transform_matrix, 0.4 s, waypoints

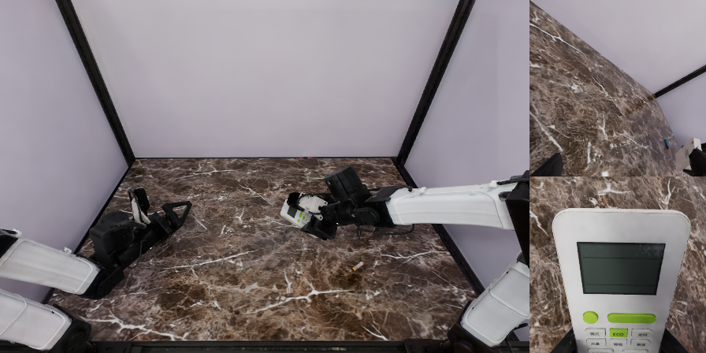R 312 -115 103, 45 50 -73, 88 -36 30, 55. L 310 236 141, 86 -49 -15, -20 -59 78, 95. Camera -173 2 678, 76 1 -65, 0 -100 0
right matrix: 0.111 0.884 0.454 0.312 0.786 -0.358 0.504 -0.115 0.609 0.301 -0.734 0.103; gripper: 0.055
left matrix: 0.475 -0.204 0.856 0.310 0.635 -0.594 -0.494 0.236 0.609 0.778 -0.152 0.141; gripper: 0.095

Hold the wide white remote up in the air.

right matrix: -0.620 0.539 0.570 0.308 0.688 0.025 0.725 -0.066 0.376 0.842 -0.386 0.164; gripper: 0.042
left matrix: 0.860 0.038 0.509 0.243 0.510 -0.044 -0.859 0.110 -0.010 0.998 -0.057 0.172
